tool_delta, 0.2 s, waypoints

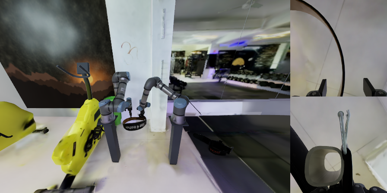R -66 815 1209, 1 100 1, 58 -1 81, 9. L -262 766 1168, 0 100 0, -32 0 95, 60. Camera 1202, -1 34 94, 100 2 0

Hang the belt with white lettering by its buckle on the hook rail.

R500500500500500500491 L485546449494497499499
